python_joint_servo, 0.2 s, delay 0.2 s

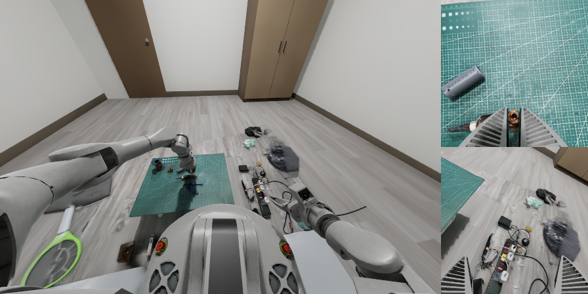R joints -109 -4 2 -165 -40 -47 32, 340 -269 243, 78 -1 -63, 32 -86 40, 119. L joints -5 40 74 -72 -118 46 51, 578 217 61, 24 2 -97, 5 -100 0, 15. Base. Camera 44 23 756, 75 0 -66, 1 -100 2
right.servo_j([-1.900, -0.070, 0.035, -2.872, -0.703, -0.822, 0.558])
right.gripper.move(0.119)
left.servo_j([-0.093, 0.700, 1.289, -1.262, -2.062, 0.796, 0.895])
left.gripper.move(0.015)
base.move(0.000, 0.000, 0.000)

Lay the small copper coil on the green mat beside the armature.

right.gripper.move(0.120)
left.servo_j([-0.113, 0.651, 1.310, -1.169, -2.024, 0.796, 0.833])
left.gripper.move(0.010)
